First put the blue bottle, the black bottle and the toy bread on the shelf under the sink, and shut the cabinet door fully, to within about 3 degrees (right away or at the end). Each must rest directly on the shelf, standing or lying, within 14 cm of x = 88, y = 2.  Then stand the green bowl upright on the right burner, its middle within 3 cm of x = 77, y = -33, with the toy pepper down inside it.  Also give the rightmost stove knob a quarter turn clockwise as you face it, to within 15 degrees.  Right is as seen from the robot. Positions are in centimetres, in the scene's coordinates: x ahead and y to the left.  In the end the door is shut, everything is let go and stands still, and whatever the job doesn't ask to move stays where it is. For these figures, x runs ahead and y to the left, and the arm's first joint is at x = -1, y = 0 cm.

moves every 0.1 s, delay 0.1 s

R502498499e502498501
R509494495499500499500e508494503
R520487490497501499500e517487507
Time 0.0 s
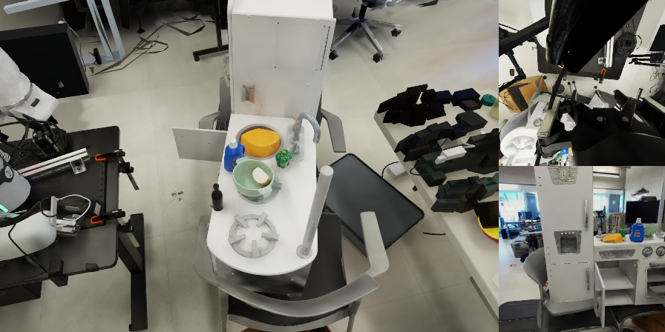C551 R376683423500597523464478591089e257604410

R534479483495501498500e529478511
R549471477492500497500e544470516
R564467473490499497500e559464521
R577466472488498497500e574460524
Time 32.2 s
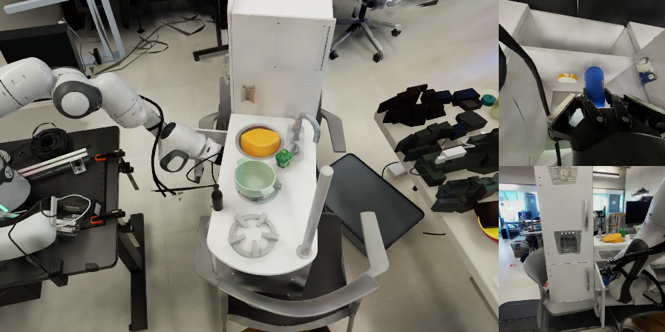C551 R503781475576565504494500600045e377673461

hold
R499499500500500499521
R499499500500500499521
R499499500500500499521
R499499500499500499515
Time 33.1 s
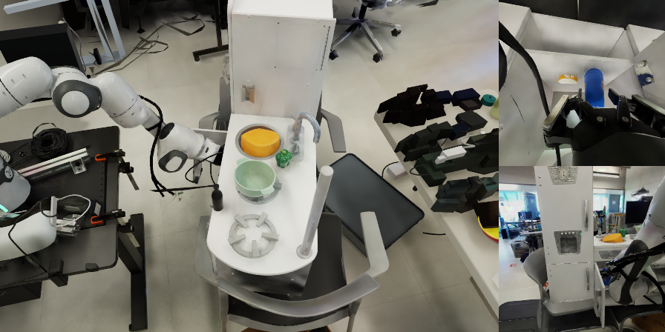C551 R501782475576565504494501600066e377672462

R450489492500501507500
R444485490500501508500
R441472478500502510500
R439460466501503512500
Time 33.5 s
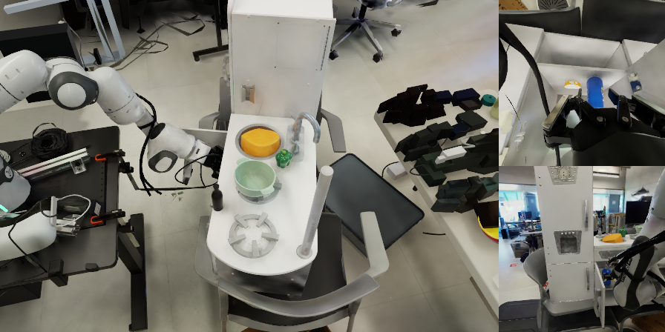C551 R491781472574568502496501600066e376664463

R444447454501503513500
R456455464502502511500
R459451461502502511500
R459451460502502512500
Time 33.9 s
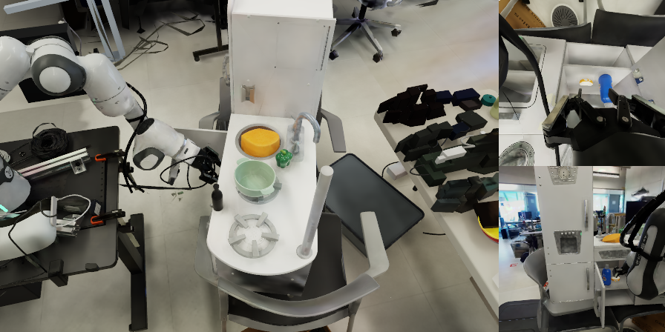C551 R482771459569572498501501600066e375647458

R457448455502503514500
R457442450503503513500
R458438449503503513500
R460435450503502510500
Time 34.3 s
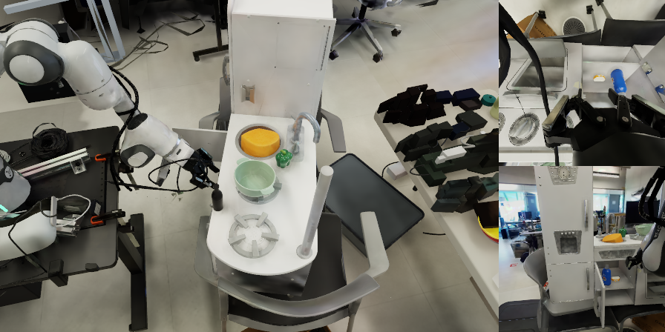C551 R476758444562578495506502600066e372629448

R463433452502502507500
R468432455502502503500
R472432457501501500500
R479431458501501496500
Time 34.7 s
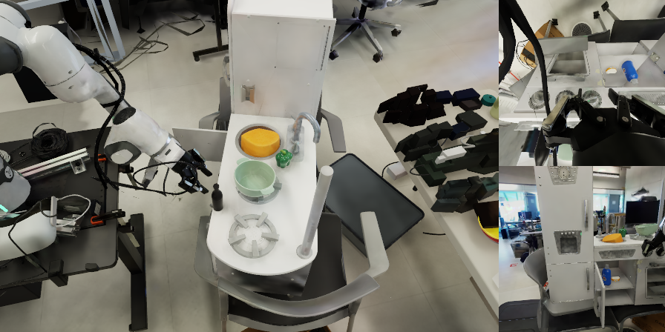C551 R472740427559580492511501599066e363613436

R483430458500501494500
R488430458499500491500
R491429459499500489500
R493428459499500488500
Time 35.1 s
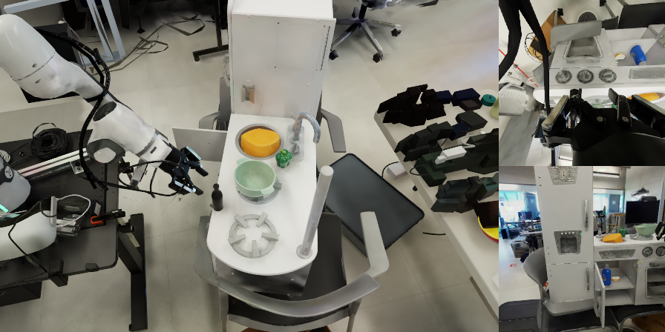C551 R472720412565575490515501599066e353603428

R495428459498500487500
R493448475499499491500
R491469491500498494500
R490486505500497498500
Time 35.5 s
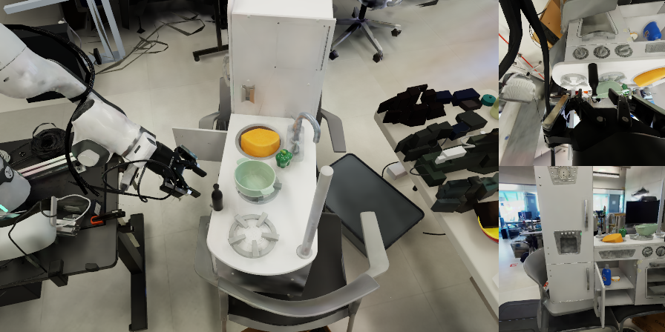C551 R473702398573567487517501598066e345597421

R491495510
R492497510
R492496508
R493496506
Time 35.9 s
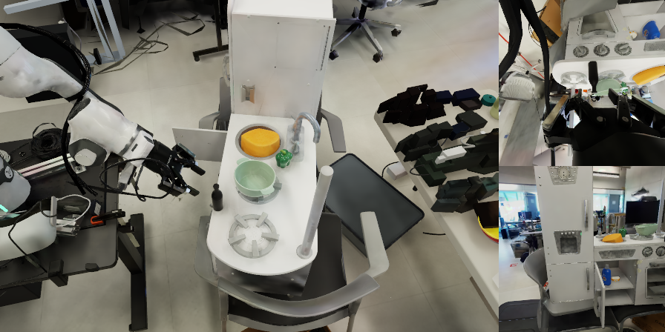C551 R473701399574566488516501599066e343596420

R494496502
R496497500
R499498500
hold
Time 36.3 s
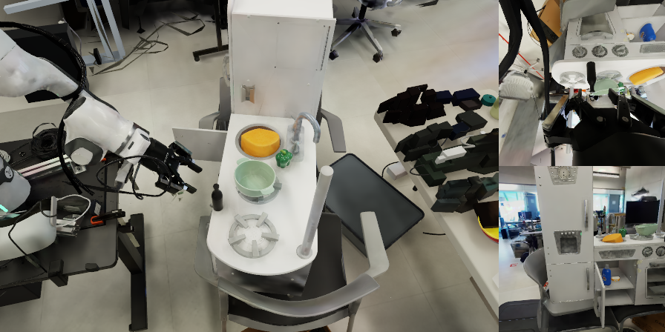C551 R471699400574566489514501599066e341596420

hold
R502502500
R502502500
R502502500
R502502500
R502502500
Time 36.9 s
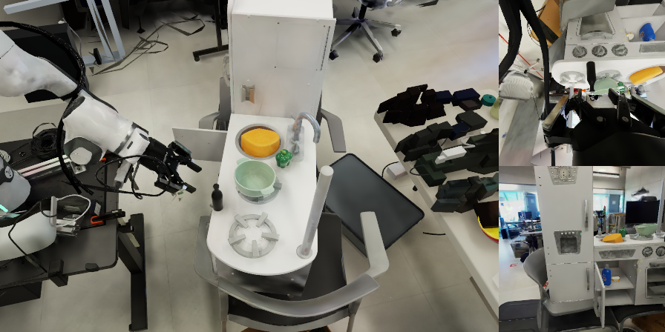C551 R471699400574566489515501599066e341596420

R502502500
R502502500
R510513498
R519525497
R527534496
R534538495
R534535494
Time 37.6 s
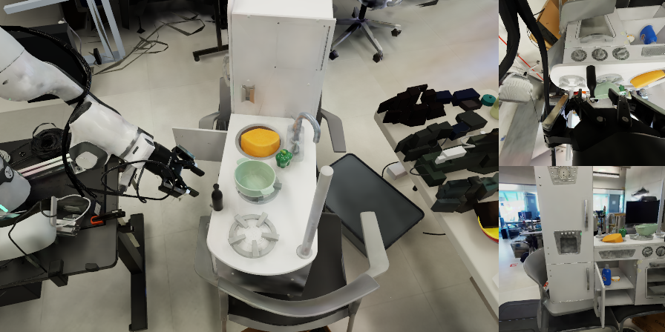C551 R473705400573567489515500599066e346598420

R532529494
R529523495
R526519495
R520511496
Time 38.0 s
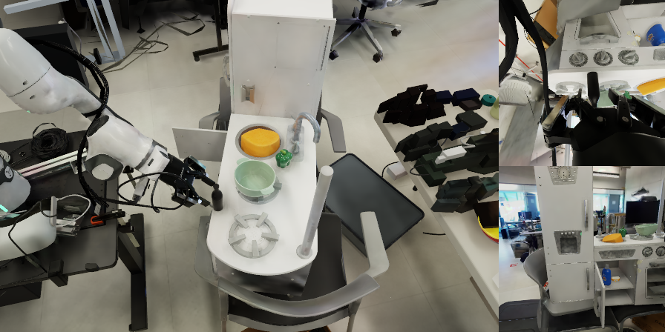C551 R479715399573568489515501599066e356605419

R515506497
R511501498500500497460
R508498498500500498460
R507497498500500498460
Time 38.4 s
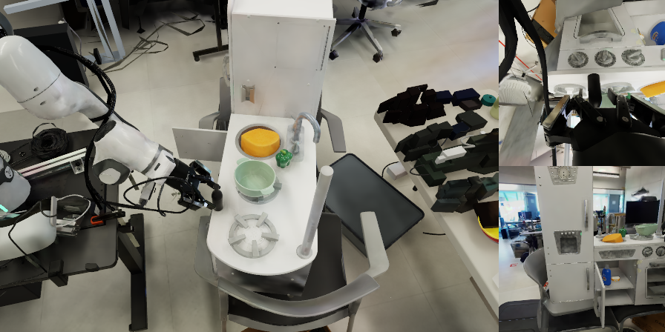C551 R482718399573567489515500599058e359608419

R506497498500500498460
R505498499500500499460
R503500499500499499465
R501500500500499500470
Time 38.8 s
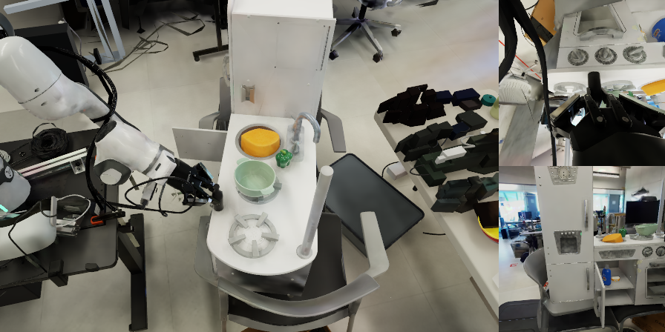C551 R484717398574566489515500599030e360608419

R500500500500500500470
R500500500500500500470
hold
hold
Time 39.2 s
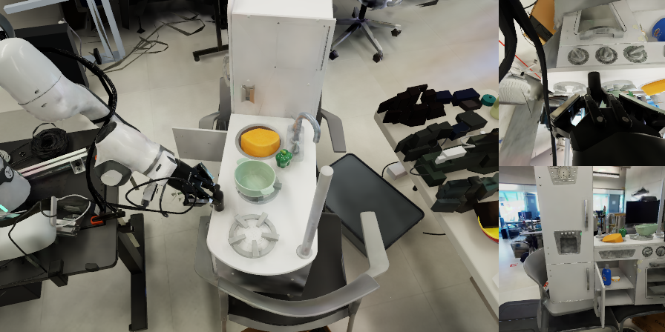C551 R484717398574566489515500599030e360609418

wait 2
R498490501
R496480501
R494466501
R491454501
R488462501
R486475502
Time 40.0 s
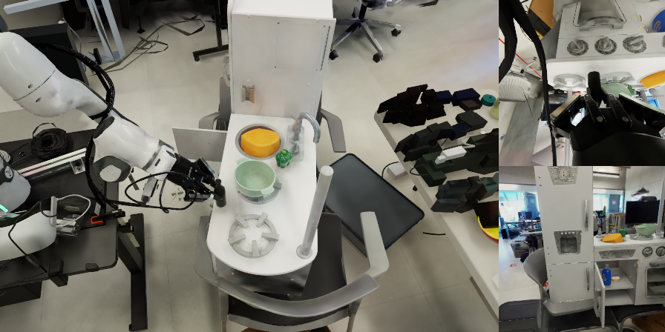C551 R486709398576564489515500599030e357606418

R484489502500500504490
R485499503500500504490
R486501503500500504490
R487501502499500503490
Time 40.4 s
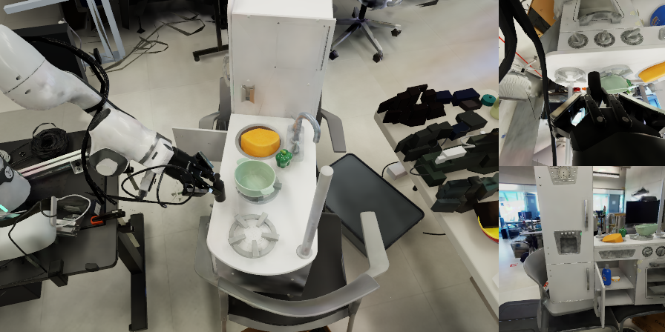C551 R485705398576564489515499599030e353603418

R489499502
R492497500
R495497498
R498498497
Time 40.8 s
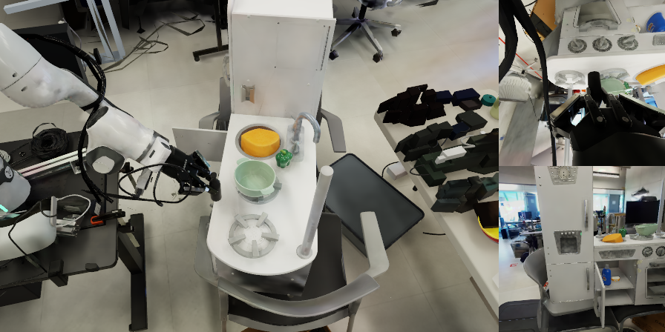C551 R482705399575566489515500599030e352602419

R500499497
R502501499
R502502500
R503501500
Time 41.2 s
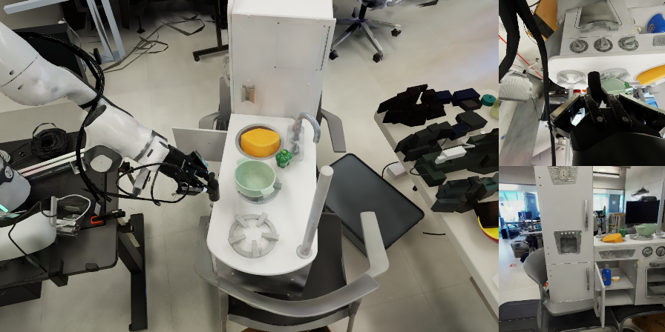C551 R481704399574566488515501599030e351601419

R503501500
R503501499
R503501499
R503501499
R503501499
R492510507501499502490
R482518514501499505490
R481517515501499505490
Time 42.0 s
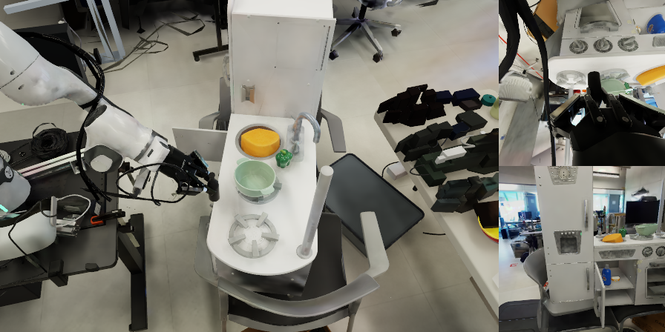C551 R481705399574567488515501599030e351601420

R476521521501499506490
R473523523501500506490
R469527525501500507490
R470530528501500507490
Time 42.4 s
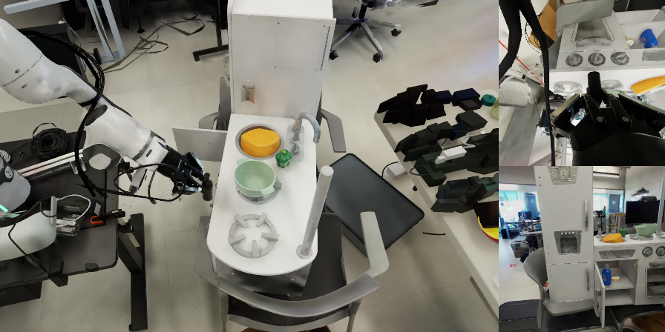C551 R475713405570571489515501599030e351601422

R472532529501500506490
R475534529501500506490
R483524519501500504490
R489526519500500503490
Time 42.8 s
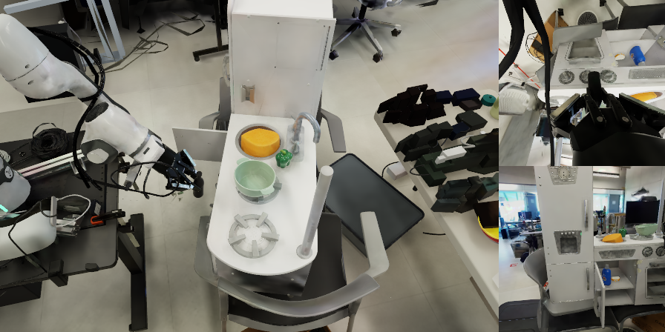C551 R468722414564576491514500599030e352602427

R493528519500500502490
R495534524500500502490
R497526519
R502527520
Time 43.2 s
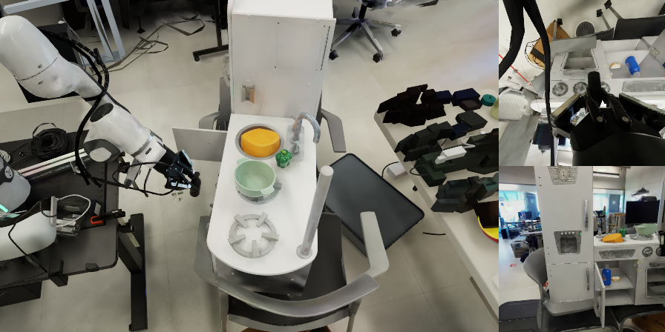C551 R464731420561579491514500599030e355605431

R507529522500500499490
R510534526501501499490
R511526521
R513529523
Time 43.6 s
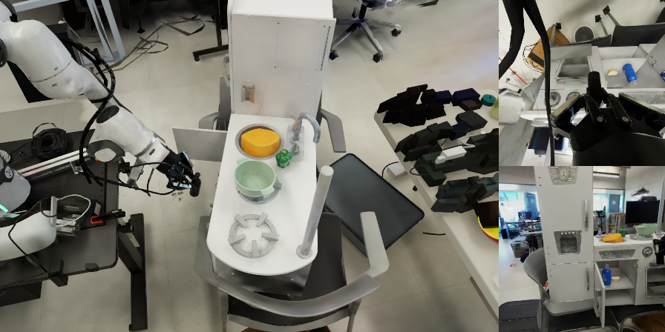C551 R463740426559580491513502599030e359609436

R513531525502501499490
R514535528
R512527523
R513529524502502498490
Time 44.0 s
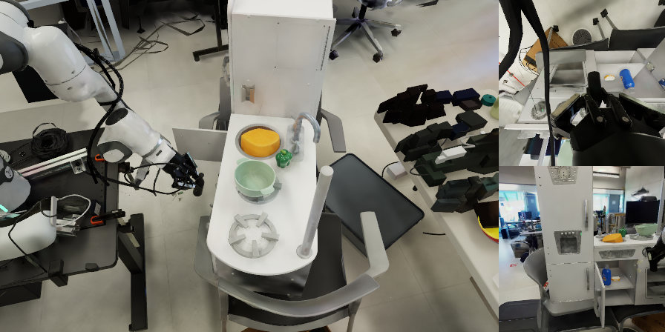C551 R464748432558581491512502599030e364616441

R514532526502502498490
R515536529502502498490
R513528524502502498490
R518530524502502497490
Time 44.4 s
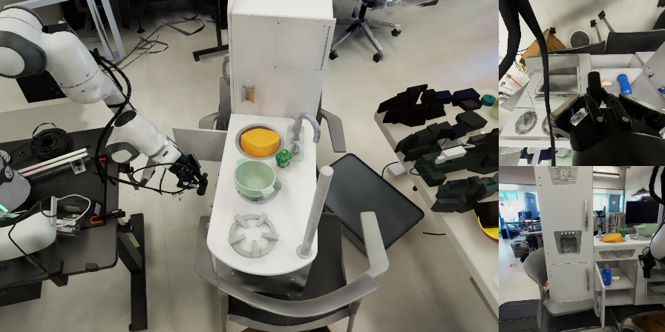C551 R466757439557582491512502599030e368623446

R524530524501502495490
R529533525501502494490
R535534526501501492490
R540534524501501491490
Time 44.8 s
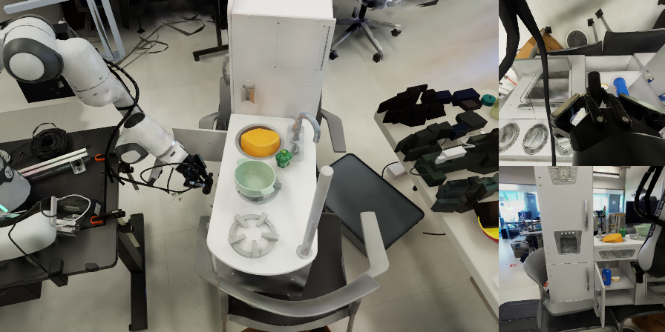C551 R470765446558581491512502599030e372632452

R543533521500502490490
R546530518500502489490e511563523
R545527516500502488490
R539522514500501489490
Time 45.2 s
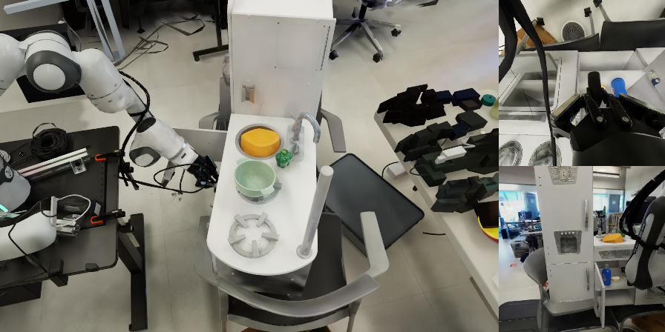C551 R480774452563577491513502599030e375645458

R535518509501501490490
R531515505501501491490
R528511501501501492490
R522508500501502493490
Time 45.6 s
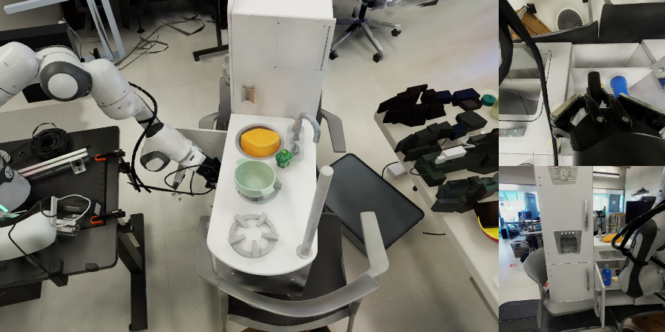C551 R488779454568573490512502599030e376657461

R518507500501502493490
R515506501501502494490
R514506501502501494490
R514505500502501494490
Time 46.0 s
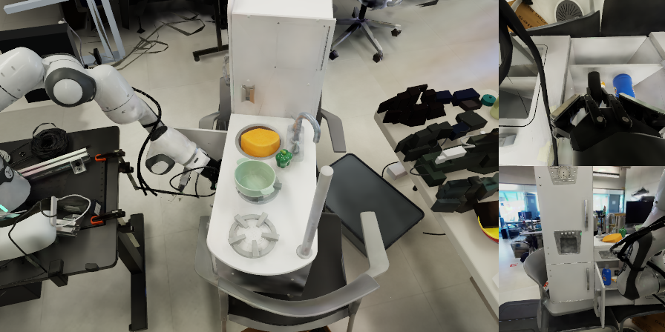C551 R493781454571570489513502599030e377663462

R513505499502501494490e500522501
R513506497502501495490
R510505499501501496490
R507505501501500497490
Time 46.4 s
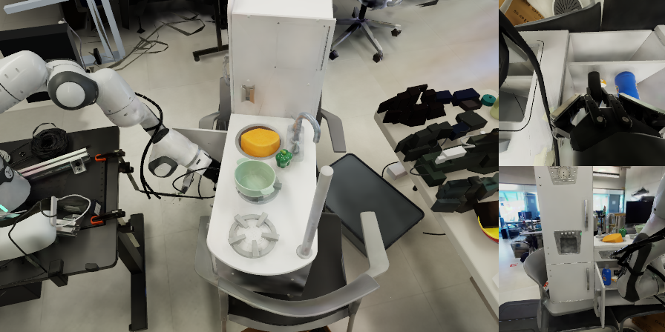C551 R496781453573568489513502599030e377667462

R504504502502500497490
R503503502
R502503501
R502502501
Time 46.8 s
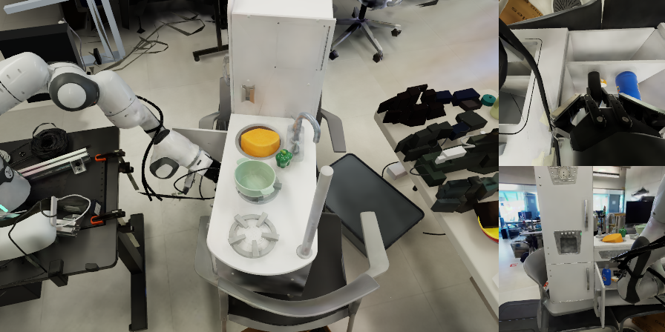C551 R497782454574567489513502599030e377669463

R501502500
R501502499
hold
hold
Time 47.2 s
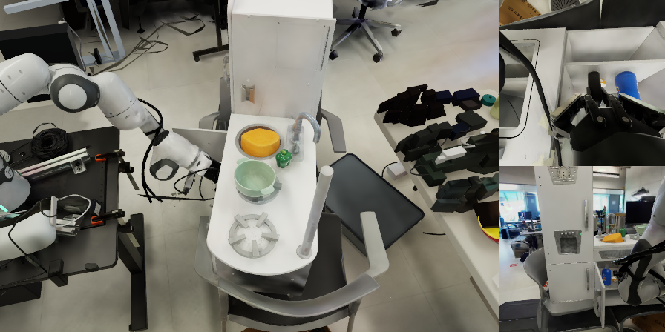C551 R497782454575566490514500599030e377670462

hold
hold
hold
hold
